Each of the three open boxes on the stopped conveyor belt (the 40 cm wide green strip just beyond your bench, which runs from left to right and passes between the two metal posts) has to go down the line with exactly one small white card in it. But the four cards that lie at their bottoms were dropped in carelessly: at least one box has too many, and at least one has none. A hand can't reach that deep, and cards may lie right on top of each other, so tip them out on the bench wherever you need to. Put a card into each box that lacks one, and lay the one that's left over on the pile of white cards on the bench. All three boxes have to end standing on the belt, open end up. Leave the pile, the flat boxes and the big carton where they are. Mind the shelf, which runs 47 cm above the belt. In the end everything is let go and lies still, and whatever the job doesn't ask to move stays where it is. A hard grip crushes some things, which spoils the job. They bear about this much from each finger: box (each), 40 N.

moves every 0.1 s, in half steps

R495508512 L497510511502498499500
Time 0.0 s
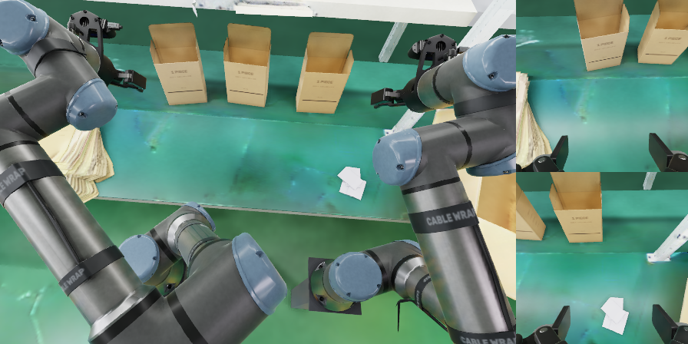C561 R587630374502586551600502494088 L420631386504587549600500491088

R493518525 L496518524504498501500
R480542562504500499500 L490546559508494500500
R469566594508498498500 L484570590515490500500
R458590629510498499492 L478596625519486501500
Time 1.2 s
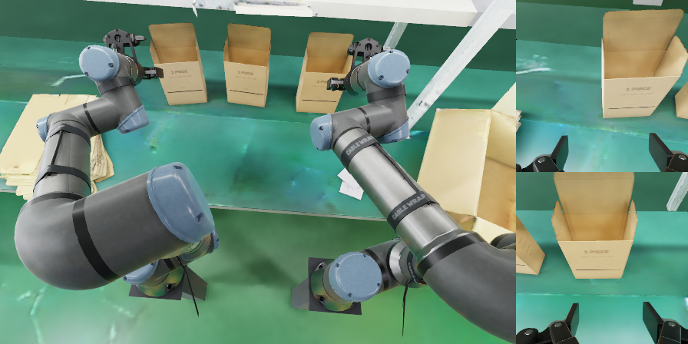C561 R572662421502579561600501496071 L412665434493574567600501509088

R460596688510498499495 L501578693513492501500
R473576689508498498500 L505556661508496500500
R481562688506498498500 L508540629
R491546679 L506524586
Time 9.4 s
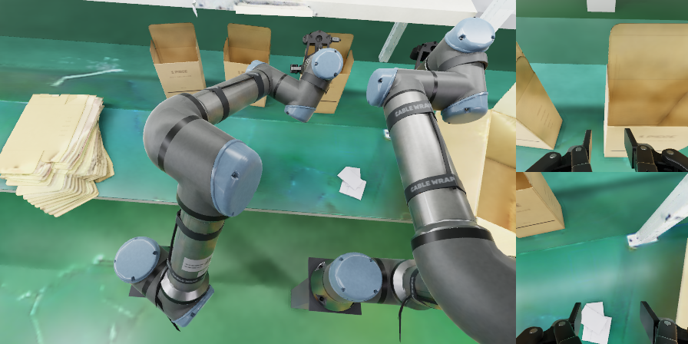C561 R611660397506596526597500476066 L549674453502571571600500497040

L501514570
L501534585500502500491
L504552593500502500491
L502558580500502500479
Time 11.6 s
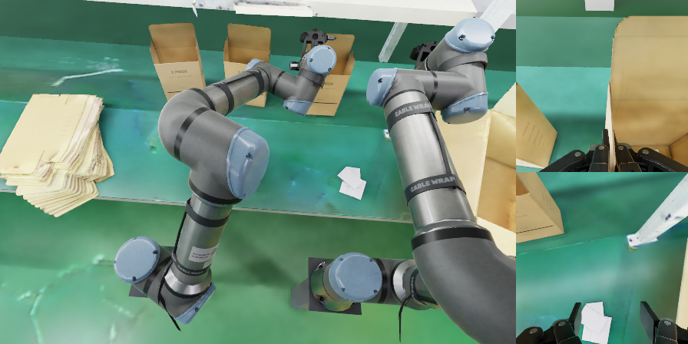C561 R611660397506596526597500476066 L549681464503571570600500496003

L490470305492496500497
L485472288484492501497
L481476281462482498497
L475480276443474498497
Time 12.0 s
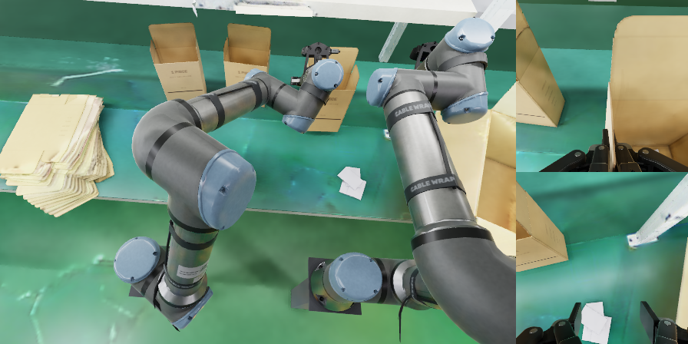C561 R611660397506597525597500476066 L547677438500576565600500500003

L470494294426468494497
L467508314414462491497
L465520342407458487497
L462528361404456484497
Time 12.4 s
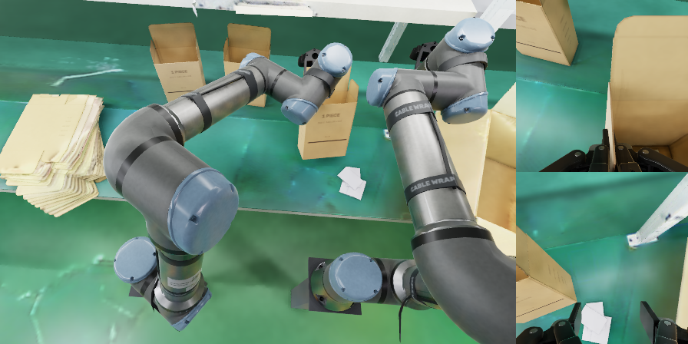C561 R611660397506597525597500476066 L544678415496593536599499514003

L461536378402454478497
L462538388401454474497
L463540394403454467497
L466544397404454463497
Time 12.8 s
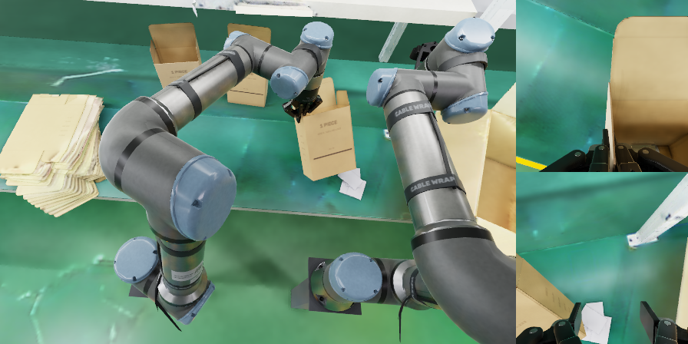C561 R611660397506597525597500476066 L539683402503600495595499533003

L471548398405454459497
L473550398408454454497
L476554395408454449497
L478554394412456446497
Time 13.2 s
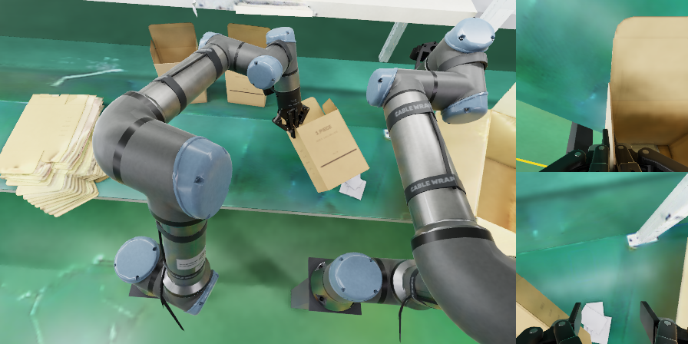C561 R611660397506597525597500476066 L535690389525588460586498550003

L486552392415456441497
L489550391418454438497
L495550389422454433497
L500550390424454432497
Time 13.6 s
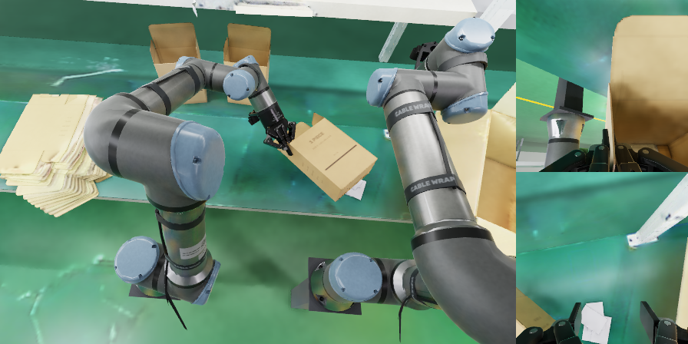C561 R611660397506597525597500476066 L533696376553560441575499566003

L494540414429460433497
L487530439434468436497
L476516474441478440497
L468504499449486444497
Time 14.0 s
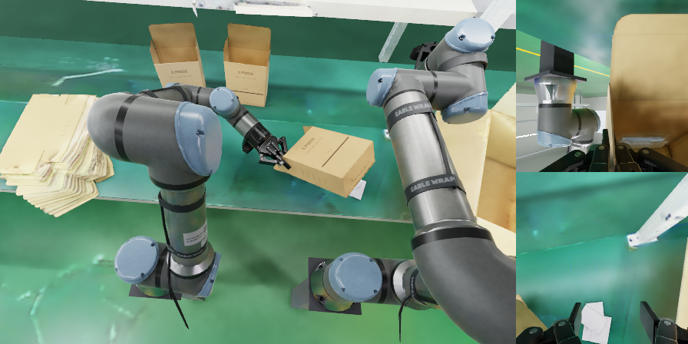C561 R611660397506597525597500476066 L532700367572529437566500575003

L465496516457490450497
L464490527463494457497
L467490528468496461497
L470490527472498467497
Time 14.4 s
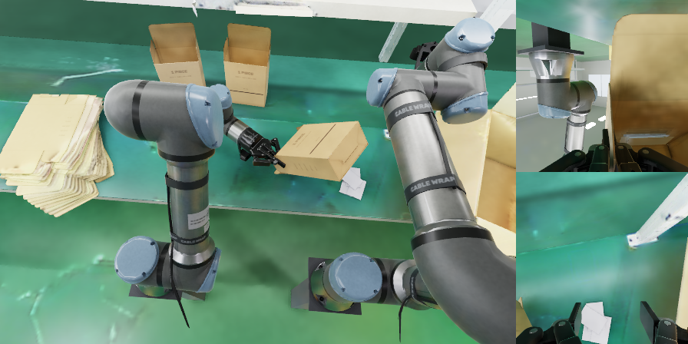C561 R611660397506597525597500476066 L528700369577500437563500577003

L474492520478498473497
L480494516484500480497
L486496510490500486497
L491498507493500491497
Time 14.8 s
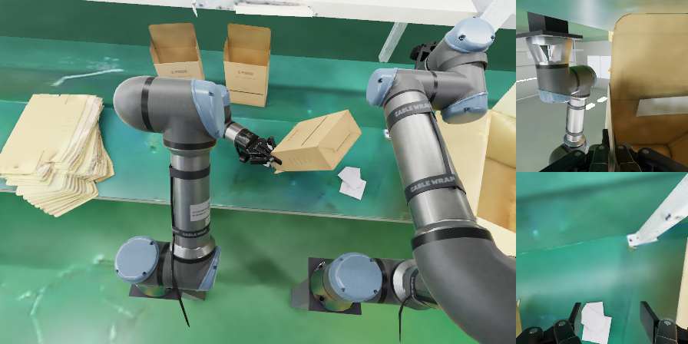C561 R611660397506597525597500476066 L525699372577488437563500578003

L497498503
hold
hold
hold
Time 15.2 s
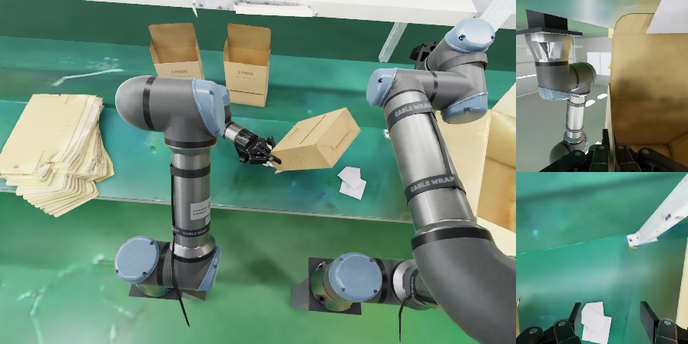C561 R611660397506597525597500476066 L525699372577486438563500578003

hold
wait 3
L506498492
L515496487
L535488469
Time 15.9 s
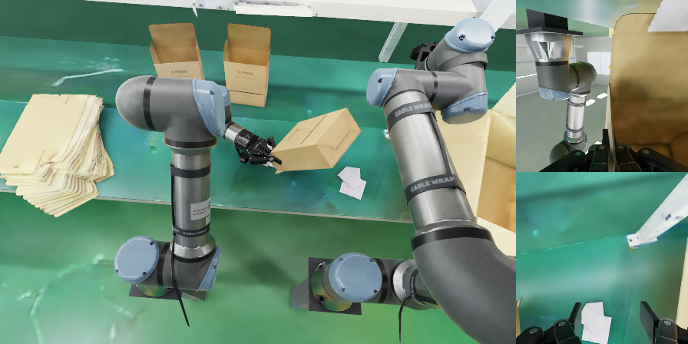C561 R611660397506597525597500476066 L526699371577486437563500578003

L554480455
L575454437502500501497
L593432424503500503497
R487508498498500501500 L555418436515508515497
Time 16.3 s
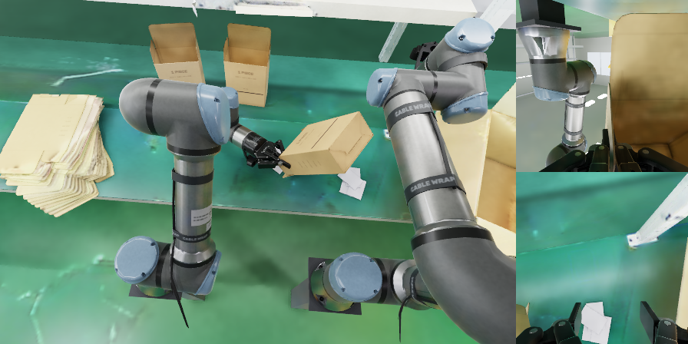C561 R611660397506597525597500476066 L533694365577487437563500577003

R472516498498498499500 L511412453523514523497
R433540492494494500500 L438442489532524532497
R400562485490488501500 L379474520538532537497
R363584479488484501500 L334506544543536540497
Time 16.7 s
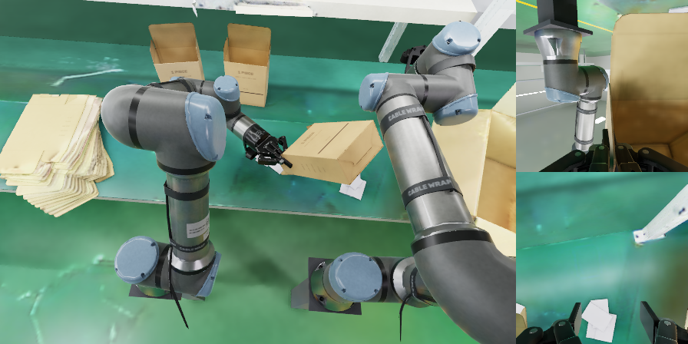C561 R604664397505597523598500478066 L529687362571502430570499571003

R337600476485480500500 L307526560545540541497
R319610473484480501505 L293538570549540540497
R309616472484478501505 L286544574551540540497
R304620471484478501506 L282546575552540537497
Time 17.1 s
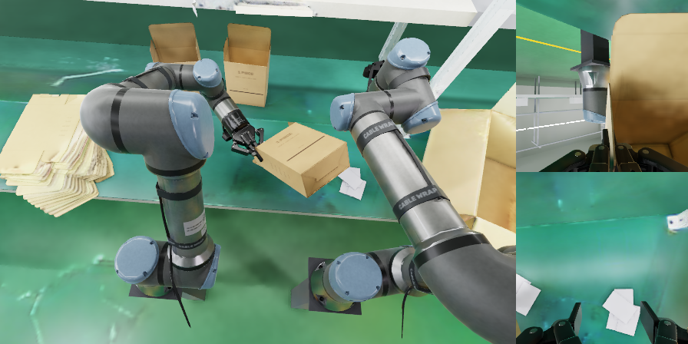C561 R586675394504598518599499485066 L509690368558524422580498560003

R304620469484478501506 L280546574552540535497
R302622469484478501505 L281548571553542533497
R302624469482476501500 L281552569554542530497
R302624469482476501500 L285564562553542524497
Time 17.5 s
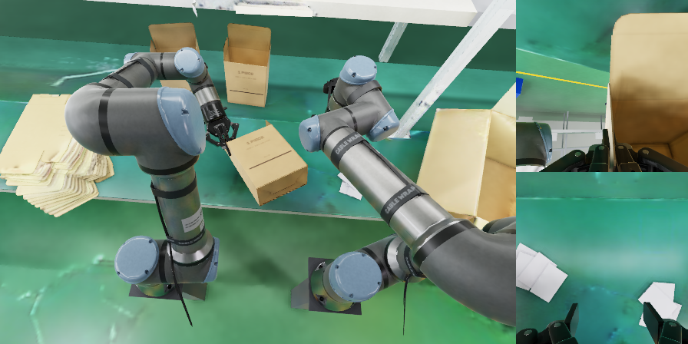C561 R560691391502599511600499496073 L480697377537551422591499542003

R301624468482476501500 L287576555550542521497
R310618469484478501500 L296592542544540516497
R318614469484480501500 L304606529540540516497
R351592474488484501500 L351612509527530509497
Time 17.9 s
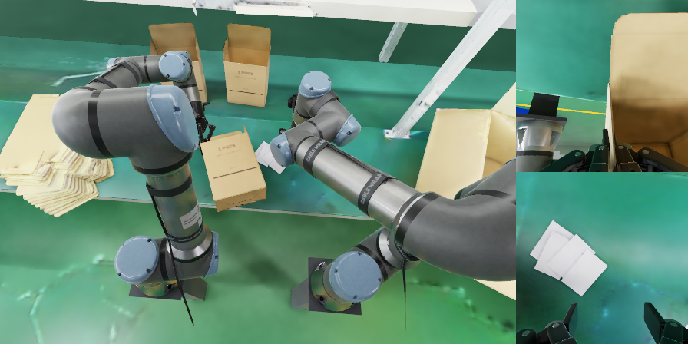C561 R537705388500600504600499505074 L455708383520567429597499526003

R384574479490486501500 L398614492516522506497
R423548487494492500500 L441598482507512502497
R454530490496494499500 L471582477501506502497
R476516495 L486558481
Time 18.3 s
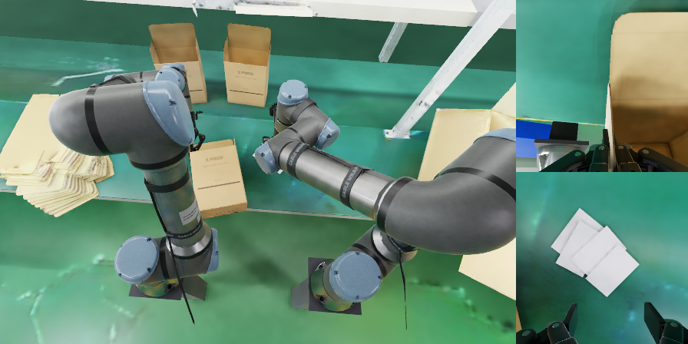C561 R526712386500600501600500510074 L446720382514571431598500519003

R487508498 L496540485
R494504500 L497524490500500500537
R496502501 L500514494500500500537
L499506496500500500537
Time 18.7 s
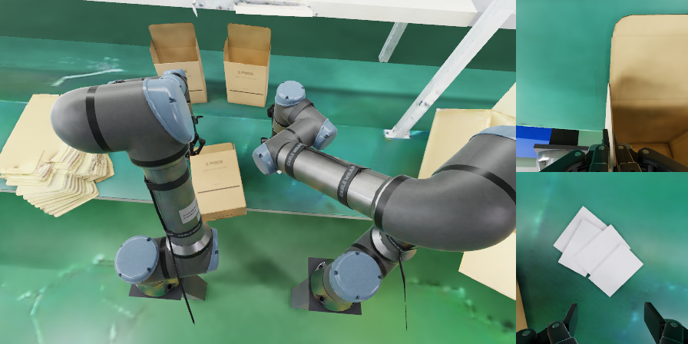C561 R525712385500600500599500510074 L445723381513571431598500519007

L499504498500500500537
L499502498500500500529
L499502498500500500515
hold
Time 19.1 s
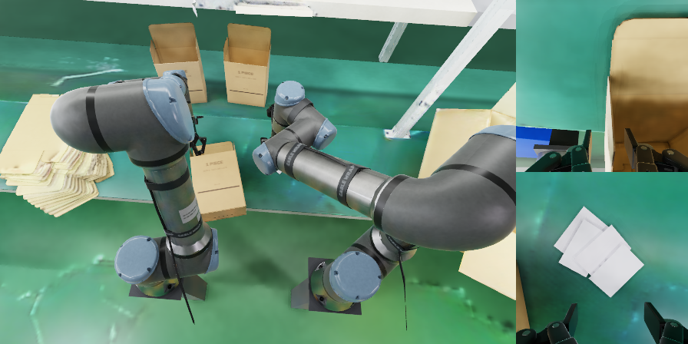C561 R524712386500600500599500510074 L445723380513571431598500519040

hold
hold
hold
hold
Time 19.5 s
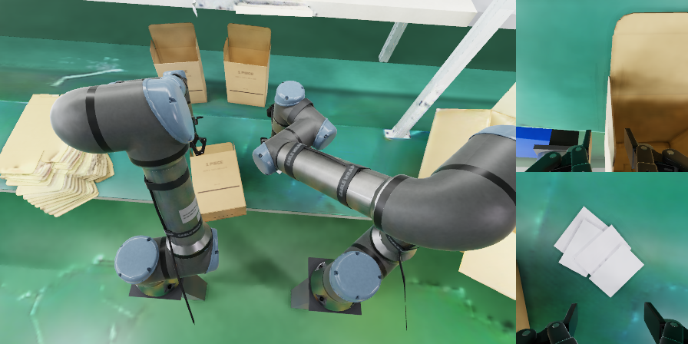C561 R524712386500600500599500510074 L445724380513571431598500519040

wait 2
R507506509500512500500 L499488511
R513514517500522500500 L496480522
R532538545500554500500 L490452551
R547560570500582500500 L485428579
